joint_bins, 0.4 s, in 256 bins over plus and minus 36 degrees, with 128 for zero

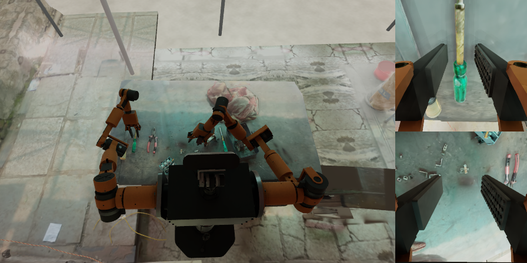R joints 159 -104 -124 -87 52 124 -97, 344 56 220, 7 33 -94, 20 92 34, 44. L joints -134 -74 127 -59 -43 111 -22, 494 449 22, -36 0 -93, 1 -100 0, 31. Camera -156 39 1322, 46 0 -89, -3 -100 -1

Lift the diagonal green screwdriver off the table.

128 128 128 128 128 128 128 158 126 130 126 118 125 138 123 117
